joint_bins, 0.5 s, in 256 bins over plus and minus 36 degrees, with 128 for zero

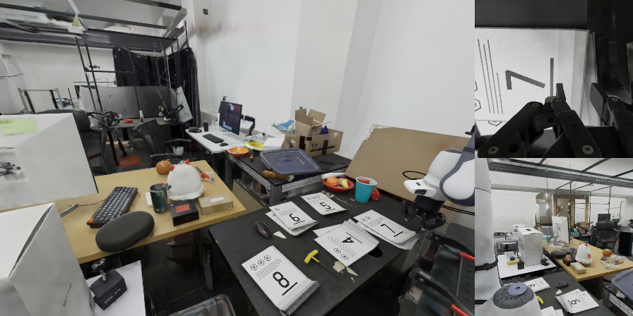R joints -64 49 -1 -132 -42 187 -100, 261 -371 64, 9 -1 -100, -97 24 -9, 35. Camera 241 588 615, 72 -60 -36, -64 -77 0

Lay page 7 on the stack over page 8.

131 137 125 134 128 131 129 102
